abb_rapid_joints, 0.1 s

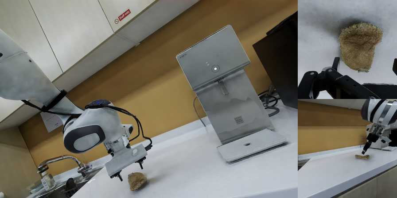R joints 22 6 -8 -141 68 166 -88, 536 116 55, 37 32 -87, -61 79 2, 84. Camera 43 -295 283, 93 37 3, 34 -83 -44
MoveAbsJ [22.0,5.8,-7.7,-141.2,68.3,165.8,-87.5], vmax, fine, tool0;
g_MoveTo 84.0;

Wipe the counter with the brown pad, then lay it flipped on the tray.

MoveAbsJ [22.0,6.6,-7.3,-140.2,70.5,166.7,-90.3], vmax, fine, tool0;
